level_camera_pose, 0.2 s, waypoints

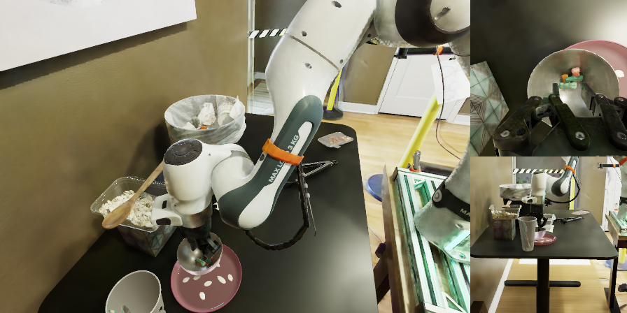R -116 583 356, -5 100 4, 77 7 -64, 39. Camera 642, -2 60 80, 100 4 0
R471646339495600504577507436039

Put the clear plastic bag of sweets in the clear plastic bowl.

R475630343496600504574506433045
